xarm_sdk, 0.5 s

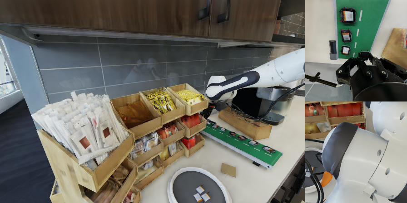R 662 -241 83, 15 9 -99, -14 99 7, 36. Camera 167 491 528, 81 -49 -32, -53 -85 -4
arm.set_servo_cartesian([662.5, -240.6, 82.8, 176.1, 9.1, -172.4])
arm.set_gripper_position(344)

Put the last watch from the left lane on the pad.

arm.set_servo_cartesian([487.7, -193.1, 84.3, 177.2, 4.2, -220.1])
arm.set_gripper_position(1)
